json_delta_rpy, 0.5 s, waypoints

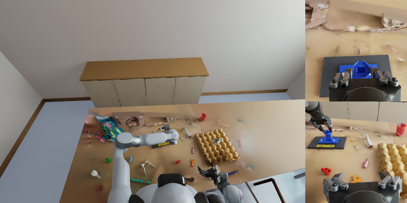R 299 -317 138, 78 23 -57, 28 -96 0, 90. L 579 -49 84, 48 11 -87, 21 -98 0, 43. Camera -54 53 1290, 66 -1 -75, -4 -100 -2

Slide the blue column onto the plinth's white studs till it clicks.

{"right": {"position": {"x": 4.4, "y": 11.4, "z": 1.1}, "rotation": {"roll": 0.5, "pitch": -0.2, "yaw": 3.5}, "grip": 0.56}, "left": {"position": {"x": -13.7, "y": 3.5, "z": 42.3}, "rotation": {"roll": -0.4, "pitch": -0.6, "yaw": -6.8}, "grip": 0.00}}
